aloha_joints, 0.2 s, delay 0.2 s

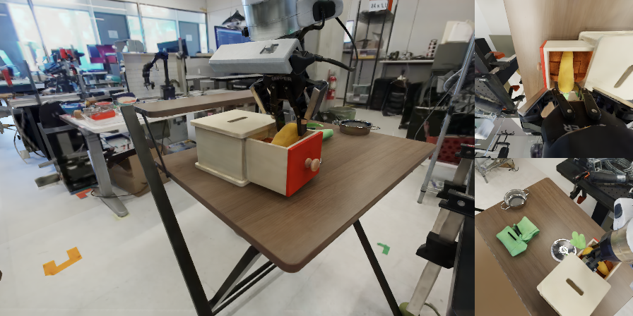R joints 30 36 -9 -101 -18 129 121, 603 184 106, 1 -32 -95, 100 7 -1, 43. Camera 352 557 229, 68 -62 -39, -68 -73 -3
[0.526, 0.636, -0.153, -1.770, -0.308, 2.255, 2.114, 0.48]

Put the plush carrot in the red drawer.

[0.499, 0.489, -0.136, -1.812, -0.251, 2.189, 2.034, 0.82]
